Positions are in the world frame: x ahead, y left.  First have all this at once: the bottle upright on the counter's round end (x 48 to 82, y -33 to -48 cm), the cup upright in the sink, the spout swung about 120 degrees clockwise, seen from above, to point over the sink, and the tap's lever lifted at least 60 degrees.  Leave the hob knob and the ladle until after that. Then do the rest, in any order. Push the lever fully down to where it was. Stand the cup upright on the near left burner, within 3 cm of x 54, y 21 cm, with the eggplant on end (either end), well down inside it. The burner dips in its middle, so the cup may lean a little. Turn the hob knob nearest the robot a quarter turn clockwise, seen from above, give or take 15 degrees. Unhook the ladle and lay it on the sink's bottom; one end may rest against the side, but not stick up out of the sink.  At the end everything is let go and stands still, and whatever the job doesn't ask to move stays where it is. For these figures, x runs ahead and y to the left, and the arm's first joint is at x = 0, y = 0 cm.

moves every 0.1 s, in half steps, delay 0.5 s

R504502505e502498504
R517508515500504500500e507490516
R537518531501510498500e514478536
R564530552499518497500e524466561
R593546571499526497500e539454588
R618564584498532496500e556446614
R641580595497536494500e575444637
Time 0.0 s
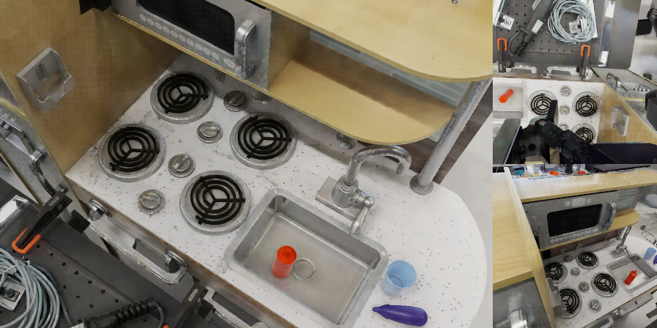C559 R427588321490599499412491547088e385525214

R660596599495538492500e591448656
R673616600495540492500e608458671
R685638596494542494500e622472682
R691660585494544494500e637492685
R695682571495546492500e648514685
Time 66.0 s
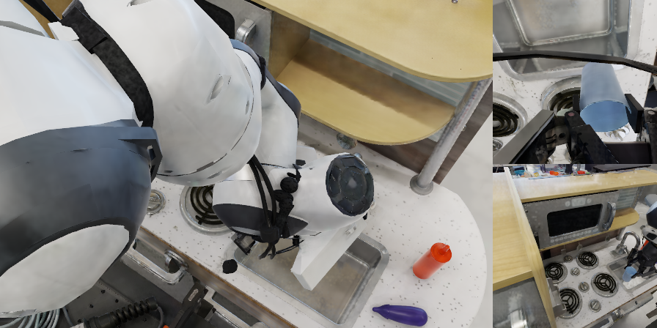C559 R498709345470592526433499425048e462555289

R439474529496506495490
R437474532496508495490
R431472538499508495490
R443474529497506494490
R440474530497506494490
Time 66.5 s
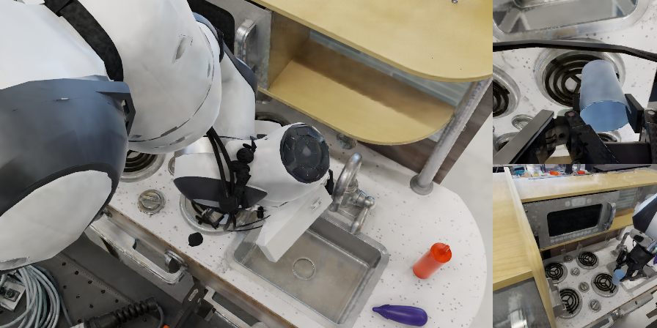C559 R486708354470592526433499425048e458553293

R438474533497506494490
R433474539499508495490
R444476527496508495490
R443478529496506495490
R442480531497506494490
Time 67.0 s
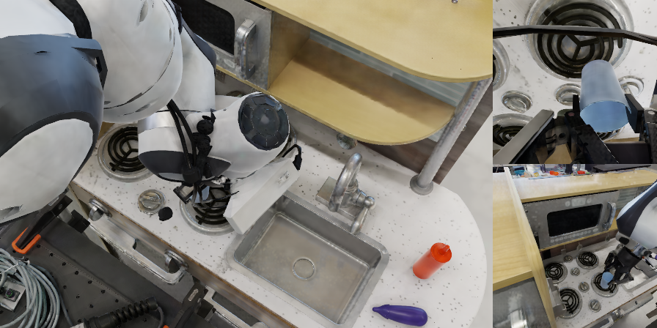C559 R475707364470592526433499425048e454553298

R438480542499506495490
R450480533499508495490
R450484538499508495490
R448486544499508495490
R442488554499508495490
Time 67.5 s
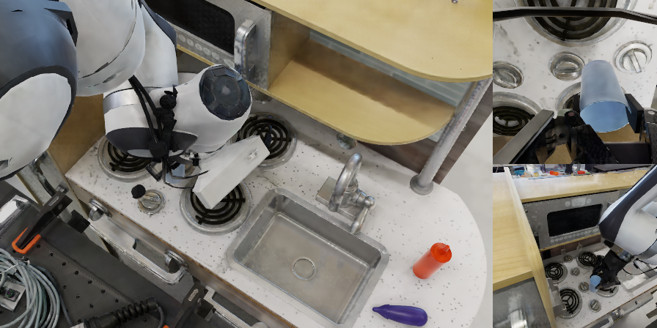C559 R463706373470592525433499425048e449552302

R455490545499508495490
R457504544500506493490
R465518540500506493490
R469526537500508496490
R475528534500508496490
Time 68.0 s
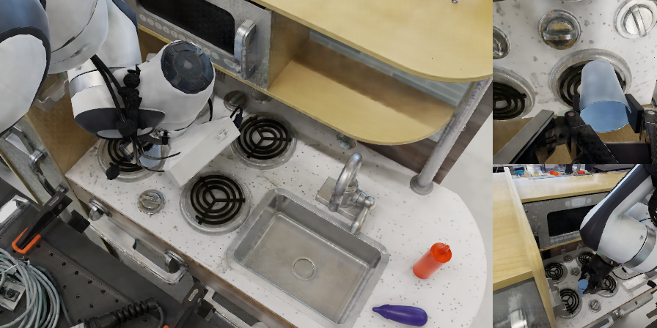C559 R451704382470592525433498426048e443553306

R484522528500508496490
R493522519500508496490
R502522513500508496490
R507520509500508496490
R508520507500508496490
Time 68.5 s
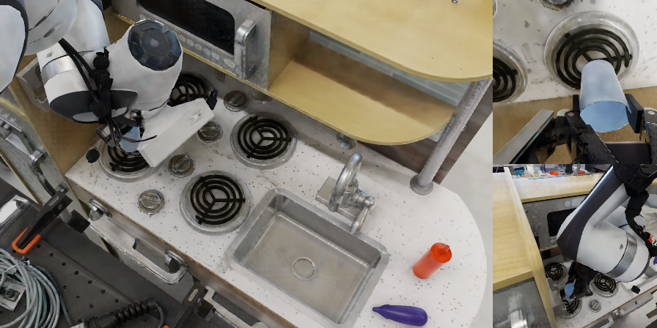C559 R442706389470592525434498425048e439555310

R506520506500508496490
R507518504501506494490
R507518504501506494490
R504512505503506495490
R504510505503506495490
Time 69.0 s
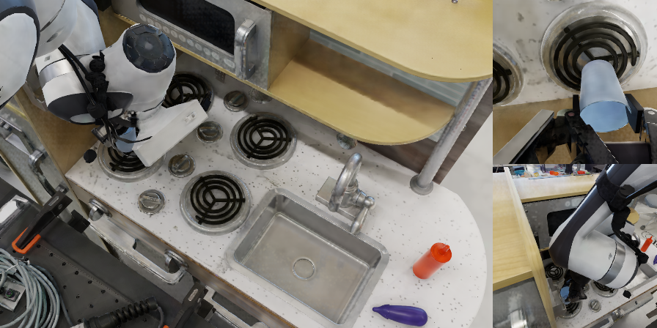C559 R440711391470592524433498426048e439559313

R504510505503506495490
R504510505503504495490
R504510505503504495490
R504510505503504495490
R504510505503504495490
R504510505503504495490
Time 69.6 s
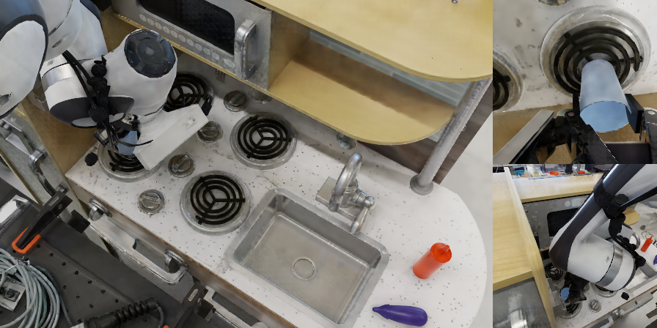C559 R441712391470592524432498426048e439561314

R503504502503504495526
R500500500501504494526
R500500500501504494526
R502500501503504495519
R508476495503504495510
R515454490502504497500
R530420469501504494500
R544388445500502493500
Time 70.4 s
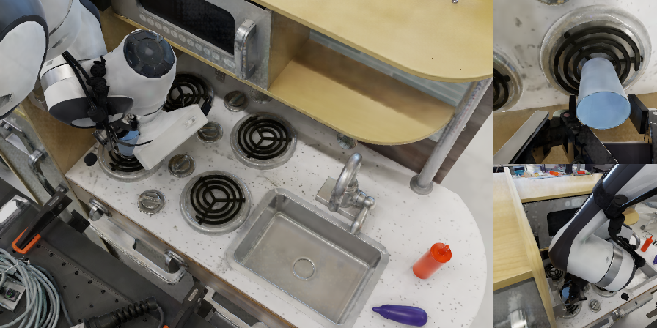C559 R440713391470592524432498426063e439560314

R552392417497500494500
R551406395494498494500
R548428384494496494500
R531452400494496494500
R529460401494494494500
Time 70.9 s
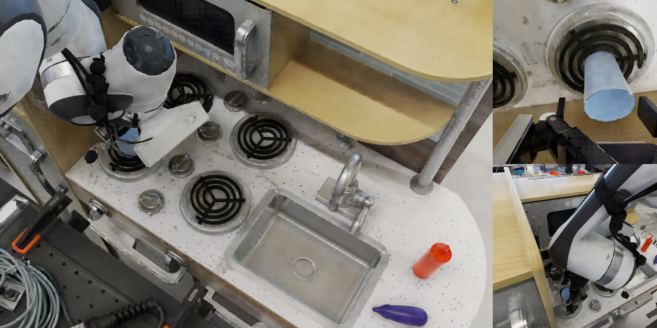C559 R443708392472592526432500427074e439557312

R530462399492494493500
R537460394493492491500
R530462411494492494500
R534460411494492494500
R540460410493492491500
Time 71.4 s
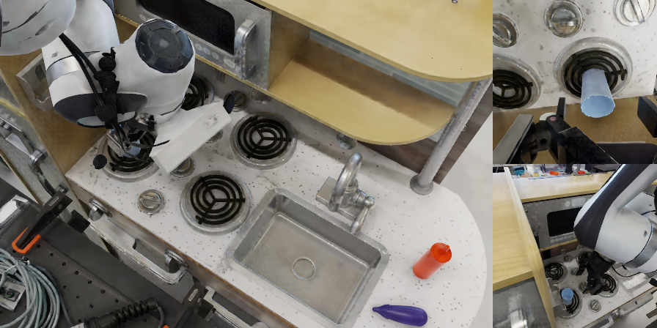C559 R453698379475594525431502427074e439546303

R546462402494492490500
R534466415495492492500
R538468416493490491500
R545472415493490489500
R555474412489488487500
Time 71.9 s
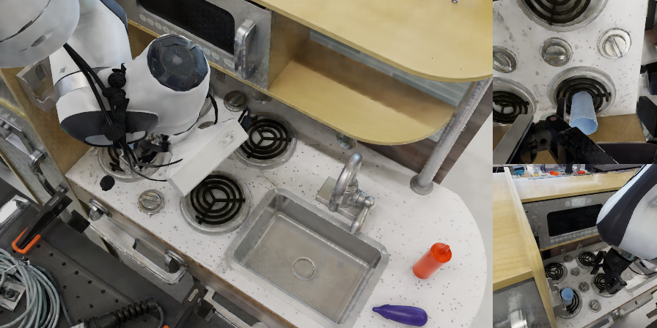C559 R462695367479595522433502425074e440541298

R541474427493490489500
R545478429491490488500
R550480432492488486500
R560484426491488483500
R546484439492490486500
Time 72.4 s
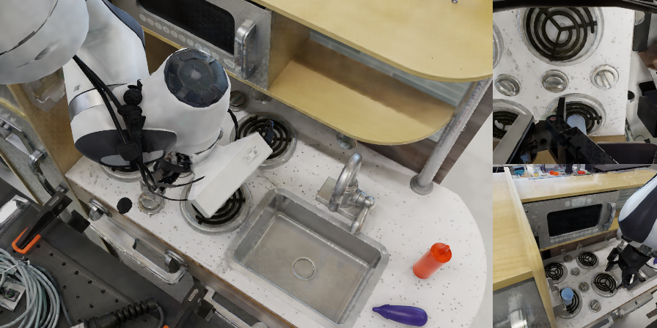C559 R472694355484597518437504423074e440538294

R552486440491490483500
R557490443491488481500
R568494440490486478500
R554494453492488482500
R560502454492488479500
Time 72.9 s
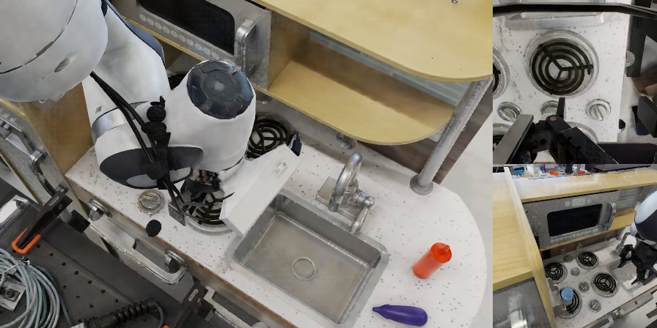C559 R484694345490599513441504419074e441537293

R568508456490488478500
R580514455488486474500
R564514466492488479500
R569516469490488478495
R577518469491486476495
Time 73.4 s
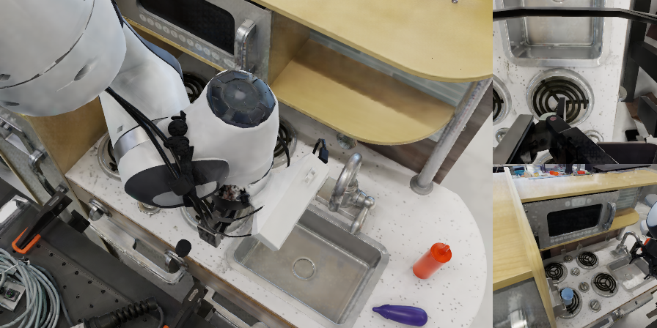C559 R495693337498600507447505415074e442538293

R589518464489484475500
R570516472492488479500
R573516471490488478495
R578516470491486476495
R588518469489484475500
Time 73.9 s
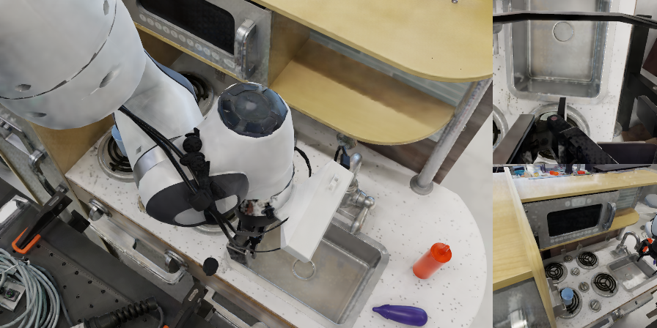C559 R508695330509600501454505412069e443541295

R571514475492488479500
R575516472492488479495
R579516472491486476495
R588516469489484475500
R571512475492488479500
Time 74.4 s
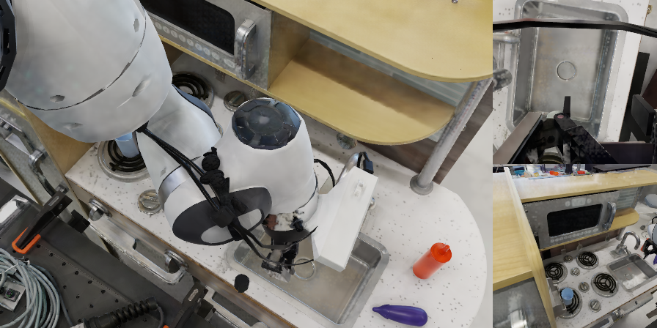C559 R521699324521598496461505408064e446547299

R571514475492488479495
R569512478492488479495
R567512477492488479500
R562510478492488482500
R551508484493490484500
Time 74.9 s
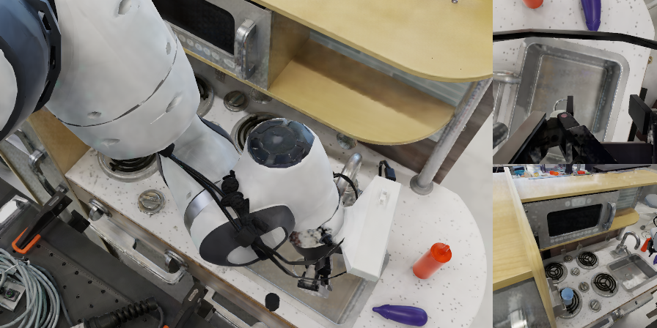C559 R535702318532594492468503405059e449554303

R543506486496492486500
R536502491498492487500
R530500492497494489500
R528498491499494490500
R527498490499494490500
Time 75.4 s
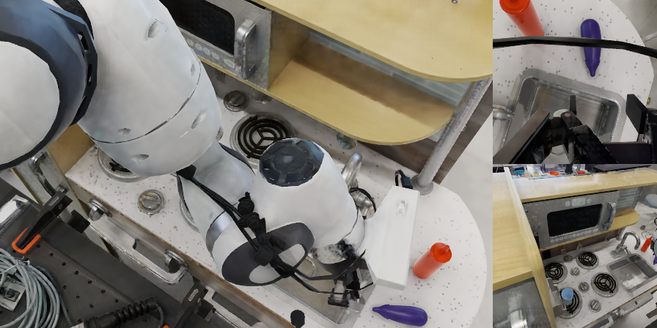C559 R546705314541591489474501404053e452562306

R527498490499494490500
R524498491499494490500
R518498492500496493500
R513496494501496494500
R509496496
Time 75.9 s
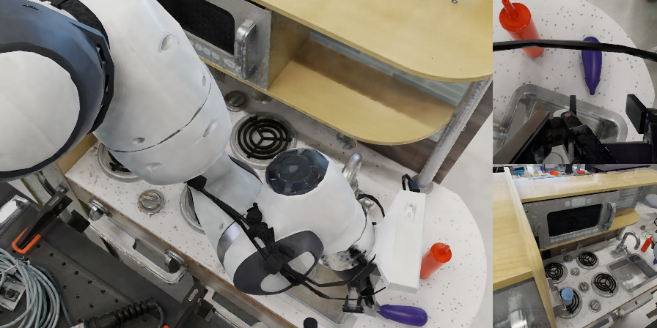C559 R551706312545589489477500403053e453566307

R506494497
R506494497
R506494497
R503496495
R501498494
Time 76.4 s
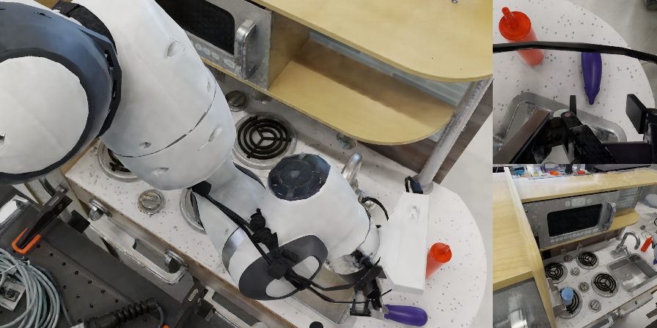C559 R553706311547588488478499402053e454568308

R498498496
R494500499
R490500501
R491500504
R492500502
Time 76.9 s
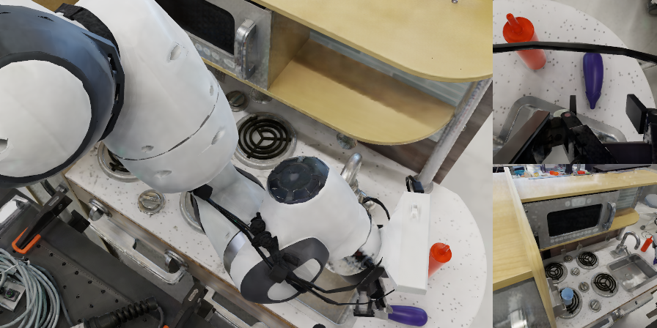C559 R555706311549587489480500402053e454568307

R495498501
R497496501
R498496499
R498496499
R498496499
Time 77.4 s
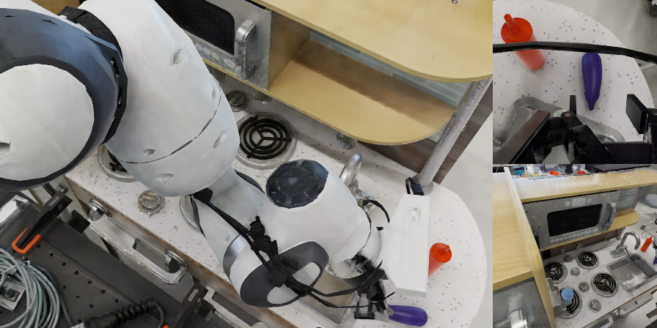C559 R554706311549587490480500402053e455568307

R500496500
R499496502
R500496500
hold
hold
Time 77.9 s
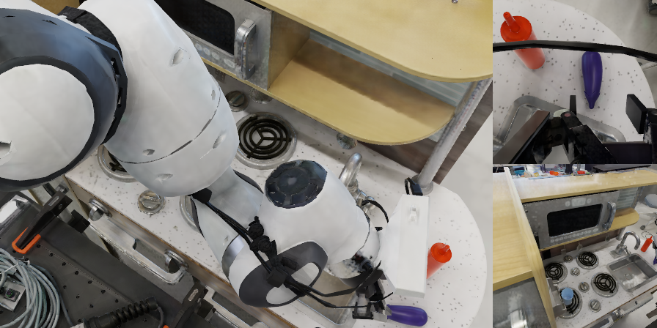C559 R554706311549587490479500402053e454568307

hold
hold
hold
R507522500499502502500
R515542498
R523564497499504502500
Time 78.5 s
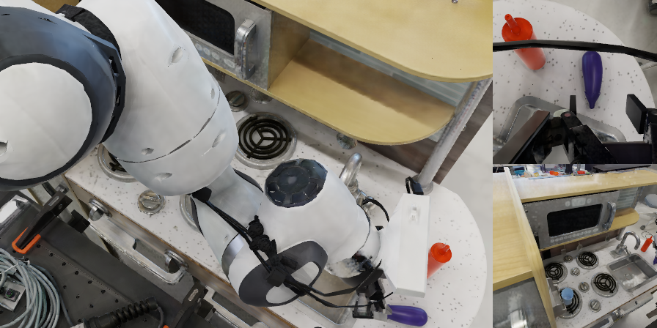C559 R554705311549587490479501402053e455569307

R530578497
R535584500
R536580503497504498500
R532568505
R528558507
R525550508
R524544507
R522542506
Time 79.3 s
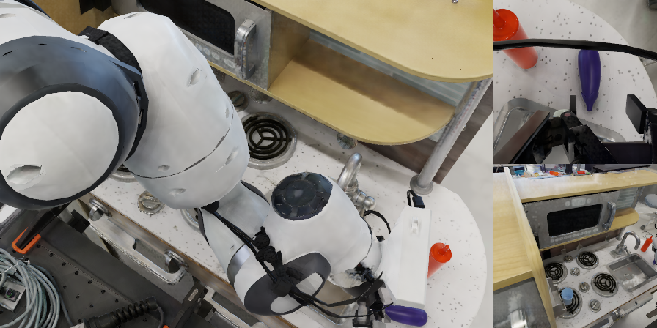C559 R555714309547587489477500403053e458574307

R519540504
R519542504
R517540503
R516534505
R513528505
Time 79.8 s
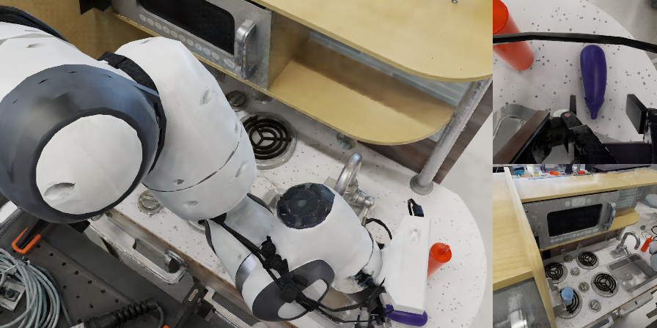C559 R557720309548587489477500403053e459581307

R513524505
R510522506
R511522504
R510520503
R507516504
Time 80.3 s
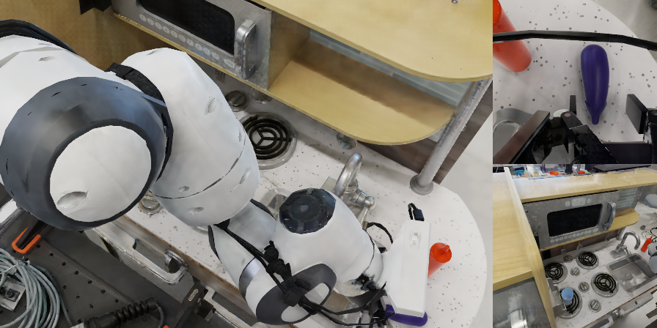C559 R558722309548587488477500403053e460584307

R505508503
hold
R501496498
R499494497
R499494497
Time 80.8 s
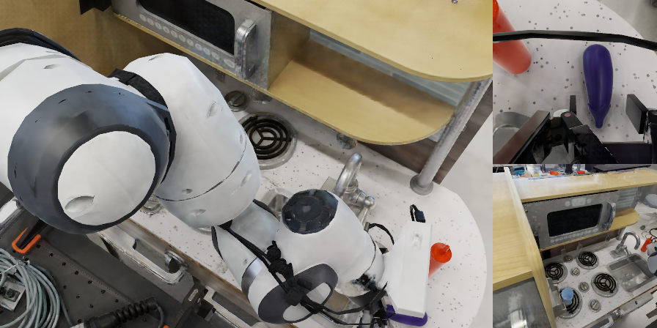C559 R559725310548587488476500403054e460586308

R499494497
R499494497
R499494497
R497494498
R497496498
R496496500
R496496500
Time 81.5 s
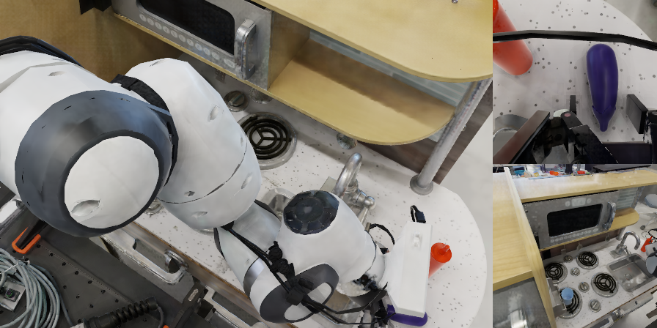C559 R560726310548587488476500403054e460588308

R496496500
R496496500
R496496500
R497496498
R497498498
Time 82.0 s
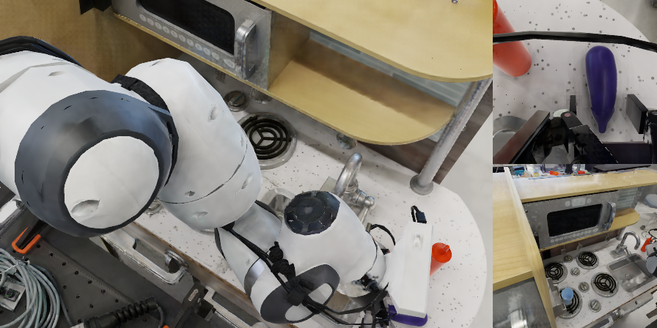C559 R560725310548587488476500403054e460588308

R498498496
R497500498
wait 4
R502500501503500499460
R502498501503500499460
R502500501501500498460
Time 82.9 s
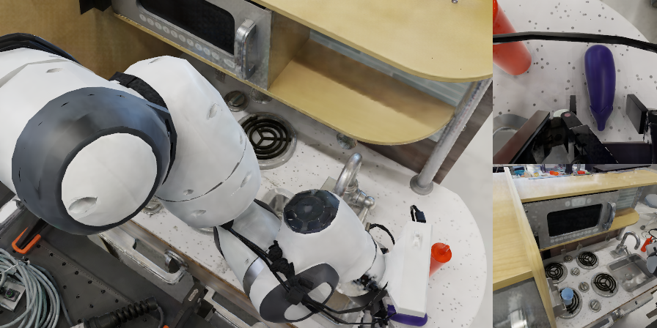C559 R559725310548587488476499403054e460587308

R502500501501500498460
R502500501501500498469
R502500501500500500477
R502500501500498500478
R502502501500498500478
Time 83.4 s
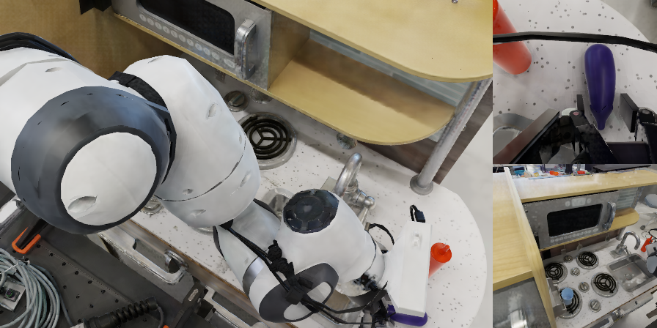C559 R559725310548587488476499403031e460587308

R502478501500500500478
R502456501
R486416504504500505490
R468384507505502508490
R437396512509504517490
R405422518511506525490
R385450522514508531490
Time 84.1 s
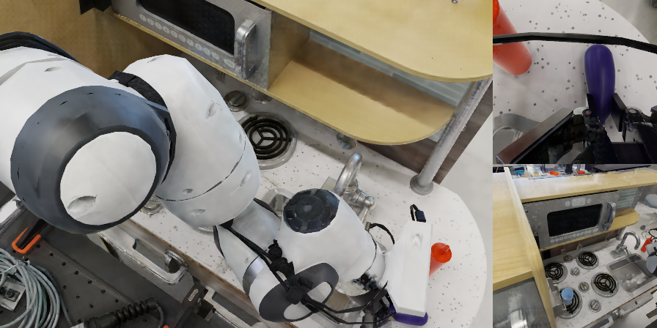C559 R560724310548587488476500403021e460584307

R406474517510506527490
R410484514510506527490
R411488513511506528490
R405490516515508530490
R426490512512506523490
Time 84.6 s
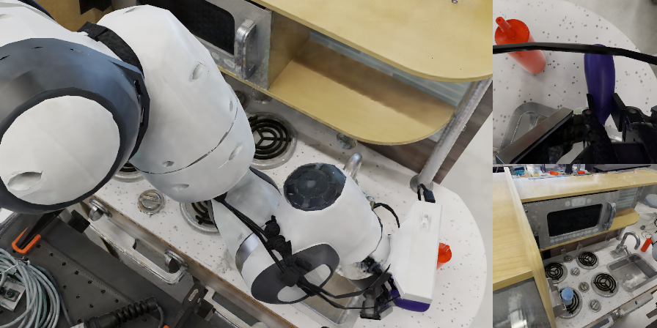C559 R552709313542590492474503404021e458569304

R427484517511506525490
R421484523512508526490
R411482533515510530490
R431484526512508523490
R433482527512508526490
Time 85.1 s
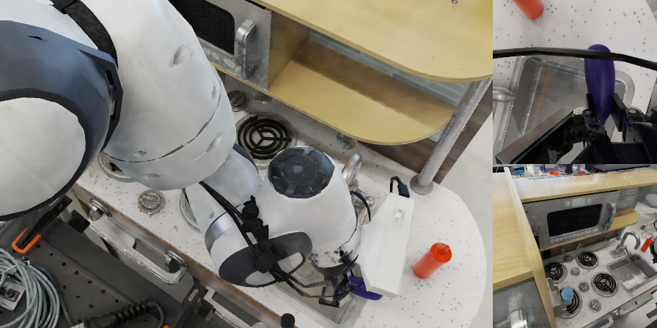C559 R536707317528596497470506405021e456557299

R430482533513508529490
R421482539514508531490
R442484528512506523490
R442482531512508523490
R436482537512508526490
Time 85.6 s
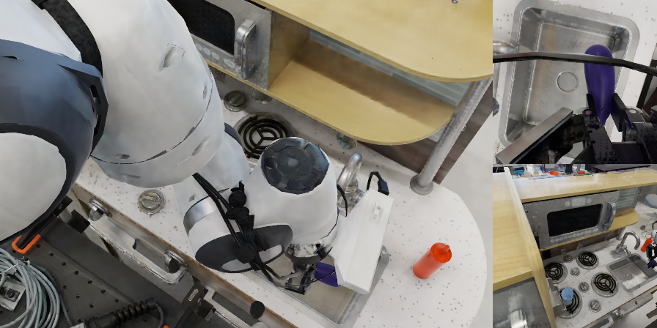C559 R522705323514599504465509407021e457550292

R427482545514510531490
R446484533511506525490
R448482537512508523490
R443482541512508526490
R434480549515510530490
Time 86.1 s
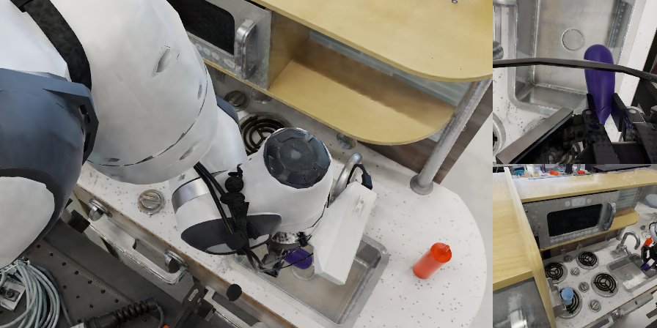C559 R510703331499599512459511409021e457546287

R451484536512506523490
R453482540511508525490
R450482545511508528490
R440478558514510531490
R461484547512508523490
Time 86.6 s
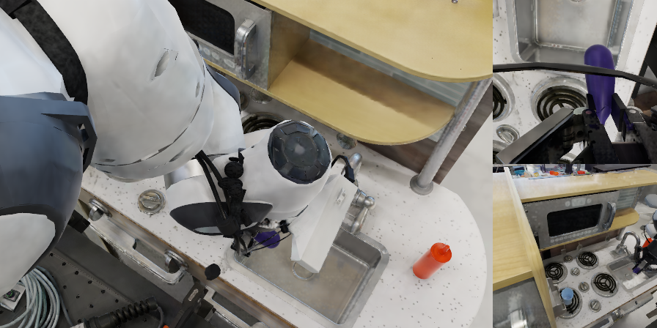C559 R498700340485597521453511412021e458545284

R463484550514508524490
R457484556514508527490
R450482565517510531490
R467490552512508523490
R466492557514508524490
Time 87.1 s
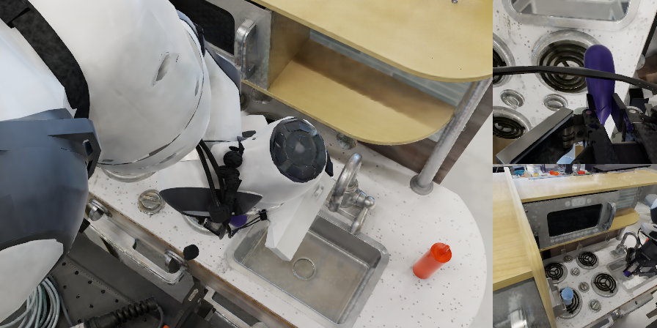C559 R486697348471592528448510415021e459544281

R461494563514510527490e538536487
R450494573517510534490e545544487
R468500558514510527490
R468500558514510527490
R464498565515512530490
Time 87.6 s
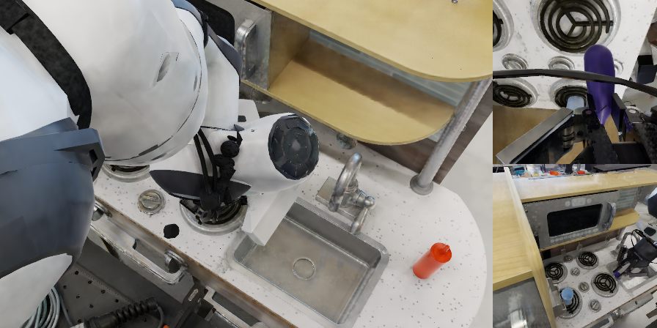C559 R476692357461585536444509418021e460544280

R451492575517512534490
R468496562514508527490
R467496564514508527490
R463494566516510528490
R453492575517512534490
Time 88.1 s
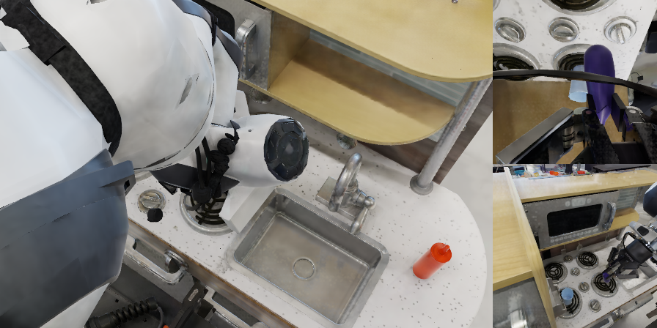C559 R466689366451575544439507421021e463547278

R469496561514510527490e543560490
R470504559512508523490e543564495
R472508555511508521490
R472512555509508517490
R476516553508508514490
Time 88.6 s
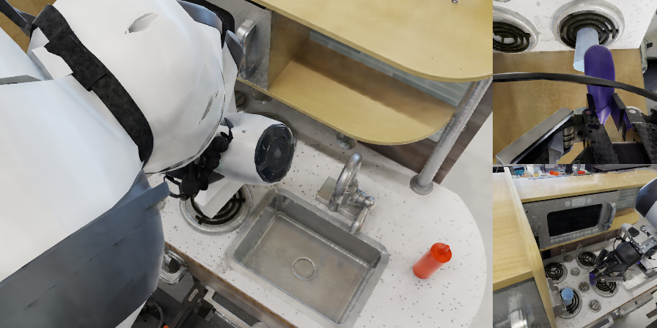C559 R455686376443563552435504424021e467551278

R483516548507508511490
R496518537505508508490
R501522533502508504490
R505522531501508503490
R503522530499506502490e520542502
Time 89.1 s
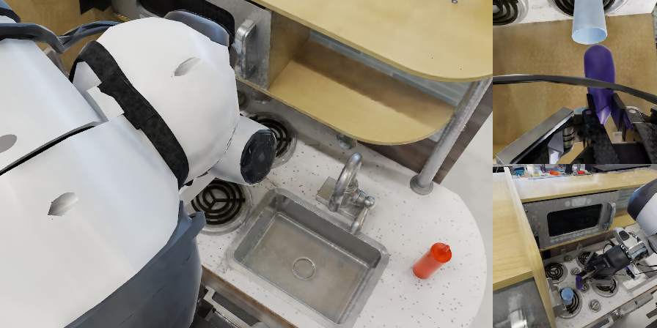C559 R446685384437553556434501425021e470557278

R502524529e520544502
R502524529
R501526526
R506524522
R510524518
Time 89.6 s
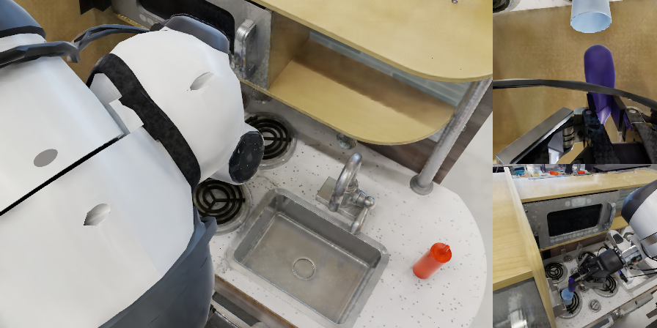C559 R442685387436550558433500426021e472561279

R514522515
R515522514
R515520514
R515520514
R512518512
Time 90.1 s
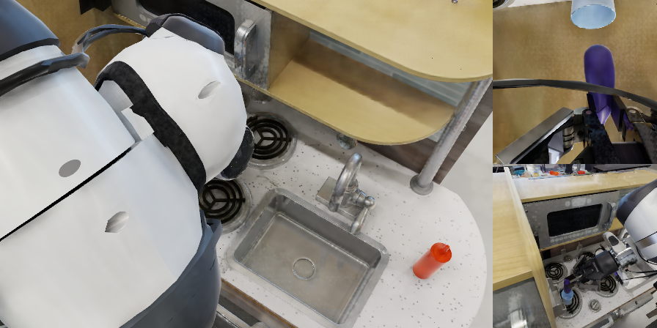C559 R439686390436550559432500427021e473563279

R508514510
R503508506
hold
hold
R498496499
